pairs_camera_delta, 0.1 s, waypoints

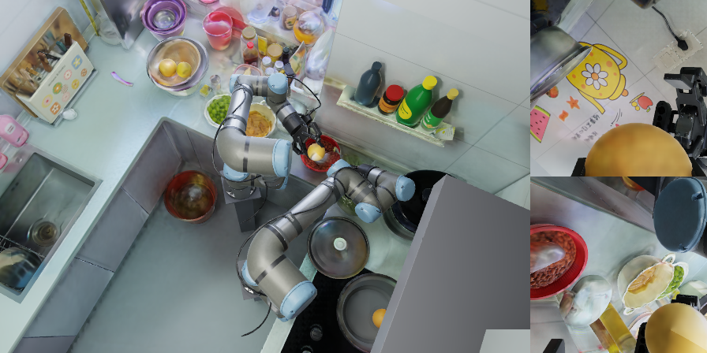R 282 -37 1583, -53 -23 81, -84 0 -55, 88. L 196 -94 1624, 57 77 -28, 61 -62 -49, 61. Camera 1824, 0 -34 -94

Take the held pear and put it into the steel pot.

R: position x=-43 y=-40 z=-7 rotation rx=+6.9 ry=-3.2 rz=-7.9 | L: position x=+0 y=+1 z=+0 rotation rx=+0.4 ry=-0.3 rz=+0.1 grip=-40
